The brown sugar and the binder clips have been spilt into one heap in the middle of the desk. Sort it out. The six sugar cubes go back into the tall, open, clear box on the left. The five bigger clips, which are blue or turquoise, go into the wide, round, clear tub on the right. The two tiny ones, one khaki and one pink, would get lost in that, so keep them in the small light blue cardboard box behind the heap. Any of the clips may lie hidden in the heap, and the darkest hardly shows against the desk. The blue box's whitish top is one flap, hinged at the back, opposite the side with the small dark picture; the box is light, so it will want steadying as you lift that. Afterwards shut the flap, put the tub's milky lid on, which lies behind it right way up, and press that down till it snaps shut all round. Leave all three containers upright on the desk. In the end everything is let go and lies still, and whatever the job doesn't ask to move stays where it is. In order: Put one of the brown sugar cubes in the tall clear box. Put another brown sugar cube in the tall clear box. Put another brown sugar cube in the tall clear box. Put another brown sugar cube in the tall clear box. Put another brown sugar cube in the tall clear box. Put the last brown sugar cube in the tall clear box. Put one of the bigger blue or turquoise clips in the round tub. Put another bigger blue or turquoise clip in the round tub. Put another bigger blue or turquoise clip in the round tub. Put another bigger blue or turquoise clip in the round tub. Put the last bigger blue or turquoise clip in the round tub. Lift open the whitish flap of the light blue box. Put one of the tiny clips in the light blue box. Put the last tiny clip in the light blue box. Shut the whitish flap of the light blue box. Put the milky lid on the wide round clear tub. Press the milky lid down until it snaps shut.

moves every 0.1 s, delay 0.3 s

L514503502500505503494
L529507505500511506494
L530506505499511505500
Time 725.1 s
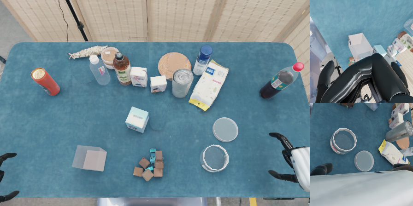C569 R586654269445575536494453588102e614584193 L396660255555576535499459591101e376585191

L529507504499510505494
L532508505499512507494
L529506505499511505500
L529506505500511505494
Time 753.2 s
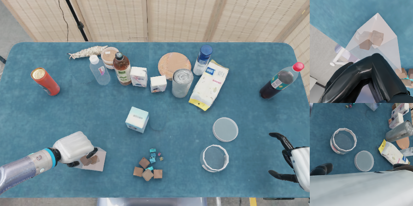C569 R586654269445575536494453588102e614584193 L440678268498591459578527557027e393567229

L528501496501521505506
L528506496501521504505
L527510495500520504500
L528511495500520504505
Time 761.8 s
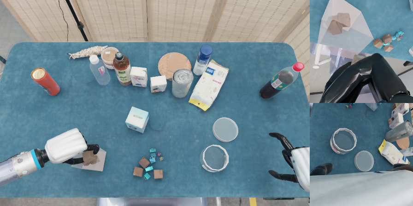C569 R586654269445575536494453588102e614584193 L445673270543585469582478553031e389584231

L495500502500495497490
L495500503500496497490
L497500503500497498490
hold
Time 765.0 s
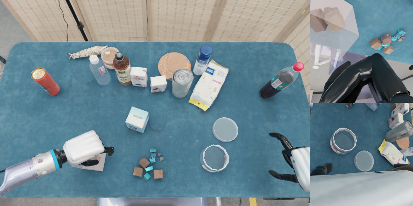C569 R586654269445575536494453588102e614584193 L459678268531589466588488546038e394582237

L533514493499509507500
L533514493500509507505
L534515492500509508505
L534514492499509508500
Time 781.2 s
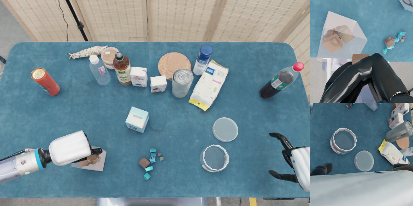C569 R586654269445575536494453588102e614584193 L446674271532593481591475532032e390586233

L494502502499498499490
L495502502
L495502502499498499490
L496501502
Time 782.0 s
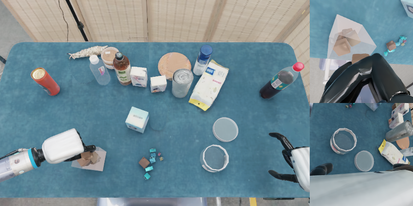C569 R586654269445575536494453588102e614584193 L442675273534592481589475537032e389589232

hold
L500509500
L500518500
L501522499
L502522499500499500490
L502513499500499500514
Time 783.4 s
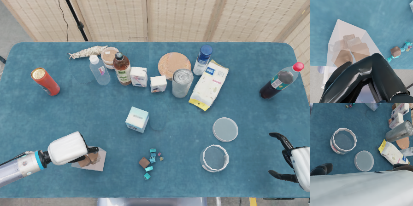C569 R586654269445575536494453588102e614584193 L442684273535592481589474538035e389595232

L525474503501493506507
L529492503501491508507
L532500499499491507505
L530507500499490506506
L529516499499489507506
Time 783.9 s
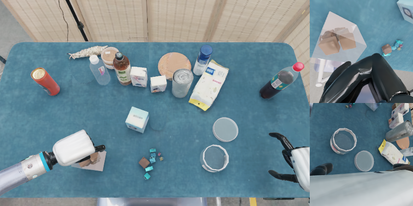C569 R586654269445575536494453588102e614584193 L453676272528595486587481545038e389585231

L527519495497489505500
L526522495496489503505
L524526497497489505505
L525525496497491504500
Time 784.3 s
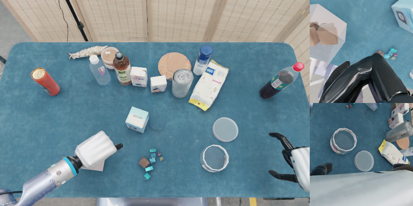C569 R586654269445575536494453588102e614584193 L464680273518598492582489556041e390590233

L517516496498494501500
L513513497499495502500
L511514499500495503500
L513513498499496502500
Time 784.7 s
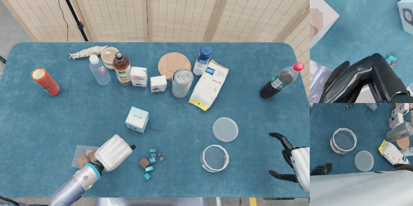C569 R586654269445575536494453588102e614584193 L472689272513599492576495565043e397603238

L509510499500497502500
L508508499500497501500
L507507499500498501500
L506505500500498501500
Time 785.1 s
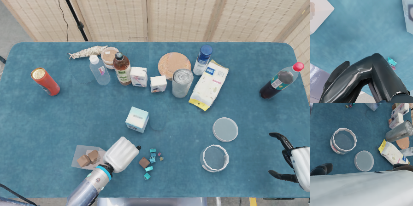C569 R586654269445575536494453588102e614584193 L476694272509599493572499570043e403611240

L505504500
L504505500500499501500
L504505500500499502500
L504504500
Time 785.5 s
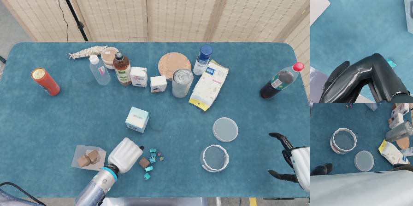C569 R586654269445575536494453588102e614584193 L478697272508599493570499572043e407615241

L503502499
hold
hold
hold
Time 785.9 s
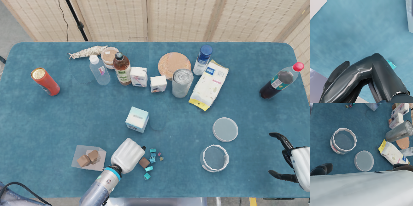C569 R586654269445575536494453588102e614584193 L479698272506600493569501572043e409617242

L509506497500499500505
L515510495500498500505
L518510492
L514507494
L510505496500499500500
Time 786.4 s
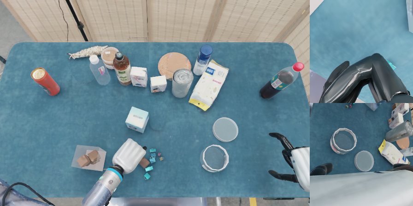C569 R586654269445575536494453588102e614584193 L482701271506600494568501573044e411620241

L506505498
L504507499
L503506499
L504505498
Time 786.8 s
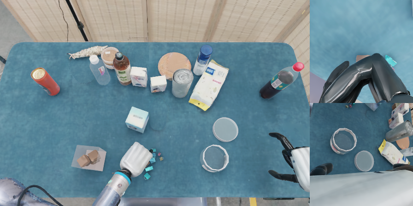C569 R586654269445575536494453588102e614584193 L486703269506600494567501574044e416624241

L504505498
L504506498
L503504498
L502503499500500500486
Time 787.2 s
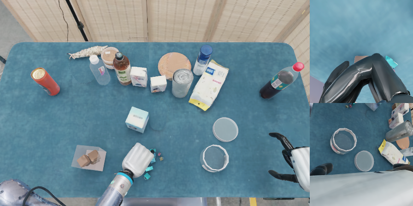C569 R586654269445575536494453588102e614584193 L487705269506600494567501574044e418626240

L501502500500499500486
L501501499500500500462
L500500500500500500468
L500500500500500500475
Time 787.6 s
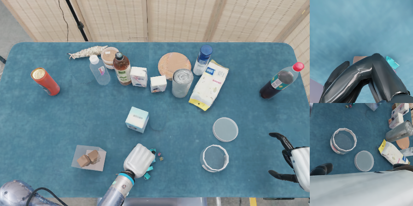C569 R586654269445575536494453588102e614584193 L488707269506600494567501574036e419627240

L500500500500500500475
L500500500500500500475
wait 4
L498485501
L497471501
L482465509499501502490
L468466513497502504490
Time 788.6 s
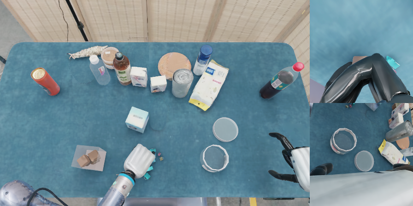C569 R586654269445575536494453588102e614584193 L488705268506600493567501574030e417625241

L459466517497503505490
L459467516497504504490
L458467516497503505490
L458467516497503505490
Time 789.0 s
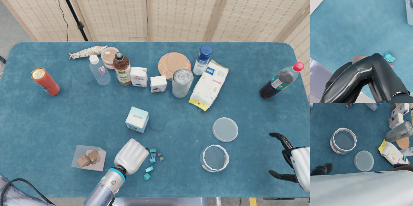C569 R586654269445575536494453588102e614584193 L478691271502599489570507572030e409608244

L458469513497504505490
L455471510497504505490
L458482501497503505490
L461493495498503505490
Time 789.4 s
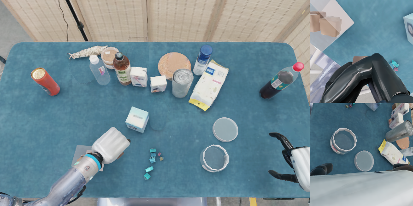C569 R586654269445575536494453588102e614584193 L462678276496599484573515567030e398583240

L468499491497503503490
L478499495498501502490
L483501494499501502490
L485503493
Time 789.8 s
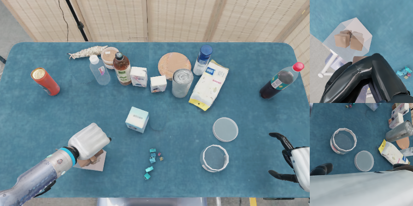C569 R586654269445575536494453588102e614584193 L447673275490597479575521563030e392569230

L484504493499501502490
L487502494
L490501496
L491502497499500501490
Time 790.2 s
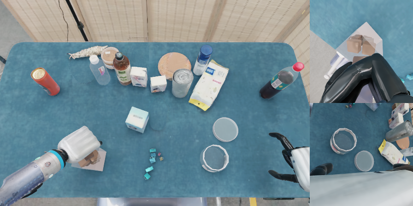C569 R586654269445575536494453588102e614584193 L441674272487597478576524561030e388568224

L492502497
L493501497
L493501497499500501490
L493501497
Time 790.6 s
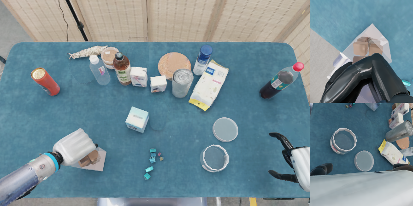C569 R586654269445575536494453588102e614584193 L438675271486596478576525560030e386568221

L494501498
L496501499
L498500500
hold
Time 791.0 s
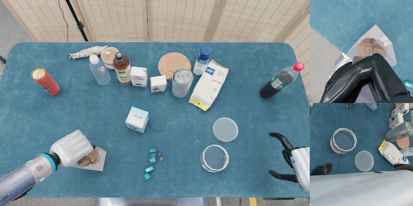C569 R586654269445575536494453588102e614584193 L436675270485596477576526560030e386568219

hold
R487507498499497497491 L499506499
R474514497498494494491 L499511499
R466517495497493494500 L500514499
R479510497498496497500 L500509500
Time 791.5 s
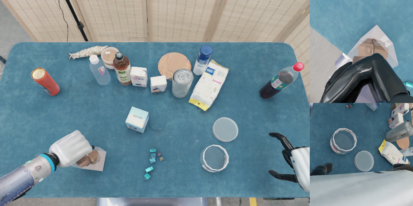C569 R585655269447577535491454588099e614585194 L436676270485596477575526560030e385569219

R479510497497496498492 L500509499
R473515497497494494492 L500512499
R467518495497493494500 L501514499
R480510497498496497500 L501508499
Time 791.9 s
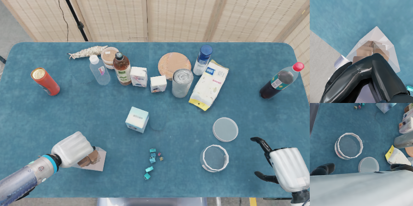C569 R575660268450582529481458589090e614588196 L435680270485596477575526560030e385573220

R480510497498496498492 L501503499500501500515
R474515497497494494492 L499502499500501501515
R466518495496493494500 L499502498499500500511
R480510497498496497500
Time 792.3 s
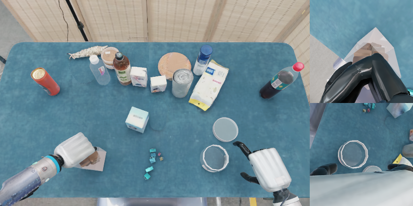C569 R565666267455586523471462588083e614591199 L436683270485596477576526560030e384576221

R480510497498496498492 L497489499501498498507
R474515496497495494492 L494478497502496497507
R466517494496493494500 L490473498503496497505
R480510497498496498500 L493484499501497498500
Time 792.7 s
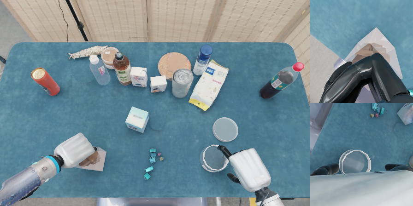C569 R555671265460590517462467586075e613596202 L436682270487596477575525561036e384575219

R480509498498496498492 L489493497502496497511
R473514498498495494492 L487495494503493493511
R465516495497493494500 L483496492504491493506
R479510497497496498500 L488498495502495496500
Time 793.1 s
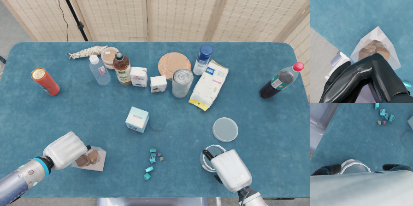C569 R545677264467594511453473584067e611602206 L433674269493598480573519566041e381573208

R480509497497496498492 L490498495502495495511
R474514497498495494492 L487496495504493494511
R466516495497493494500 L483497493504489495507
R479509497497497498500 L490498496502495495500
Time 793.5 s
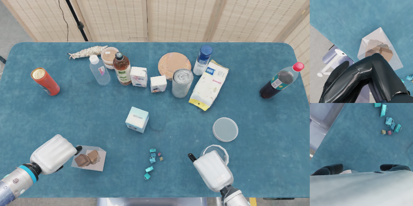C569 R535682263473596506445480581060e607608212 L429672267505599484568509573048e377582191

R492502499 L496499498501500497500e514548464
R487507499499497497492 L496497496501496492510e520544464
R473514497498494494492 L491495493502491489510
R467516495497493494500 L486495493503490490506
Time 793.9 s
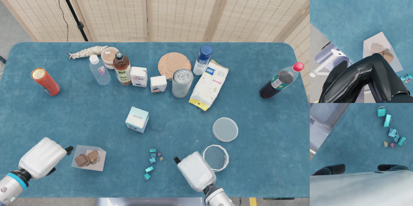C569 R526686261478598501440485579057e602614218 L423671266508599489563503578052e381597172

R480510498498497497500 L493497496502494493500
R481510498498497496492 L493496496502494493511
R475514498498495494491 L489495495503492492511
R467516495497493494500 L485495494504490491506
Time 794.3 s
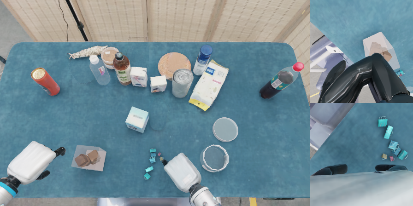C569 R516691259486599497433492574049e594620224 L419669264521598494554493584059e389610160

R481510498498496496500 L492496496503495494500
R493502499 L489494495503493492511
L482492493505489489511
L477491491506486487513
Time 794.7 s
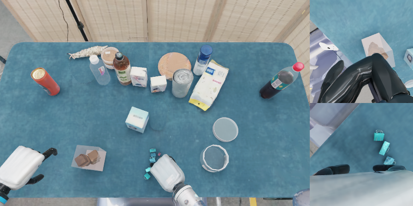C569 R506697258494600494427500568041e586623230 L414668262530595502545485588066e398616153

L479490491506486486511
L481491492506488488514
L484493493505490490510
L488494495504492491506
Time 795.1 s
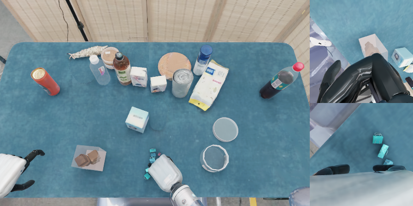C569 R506697258494600494427500569041e585623231 L406664259544589515525471592081e407622149

L493496497503495495500
L494496497502496497510
L493496497502496496510
L492497497502496496506
